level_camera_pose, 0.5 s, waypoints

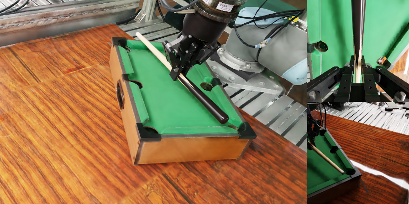R 127 333 540, -10 98 16, -86 0 -51, 15. Camera 441, 13 61 78, 98 -21 0
R532583385490598516414500449015

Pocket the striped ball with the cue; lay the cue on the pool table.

R534585386488598517417500444000
